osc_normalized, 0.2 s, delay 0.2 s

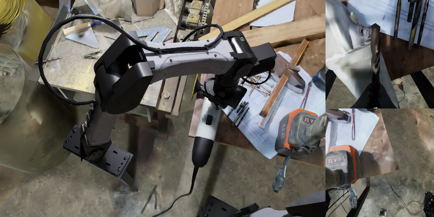R 273 -394 302, 44 2 -90, -1 -100 -2, 94. L 267 -42 96, -5 -9 -99, -14 -99 10, 7. Camera -70 -31 801, 33 17 -93, 46 -89 0

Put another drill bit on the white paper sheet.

[0.000, 0.000, 0.000, 0.000, 0.000, 0.000, -1.00, 0.012, -0.122, -0.085, -0.016, 0.004, -0.008, 1.00]
